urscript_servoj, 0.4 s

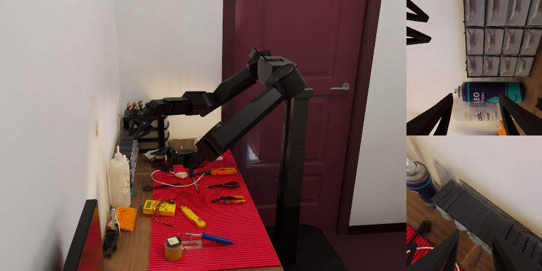R joints -56 5 48 -58 -30 1 54, 661 13 223, 65 31 -70, 58 -79 19, 39. L joints 56 -19 -112 65 -22 41 -62, 573 94 131, 100 1 0, 0 1 -100, 59. Camera 514 1786 862, -9 -93 -34, -99 10 0
servoj([-0.9710, 0.0803, 0.8299, -1.0144, -0.5188, 0.0251, 0.9360]) # right
rq_move(155) # right
servoj([0.9713, -0.3235, -1.9634, 1.1342, -0.3894, 0.7223, -1.0840]) # left
rq_move(105) # left

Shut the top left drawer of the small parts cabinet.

halt
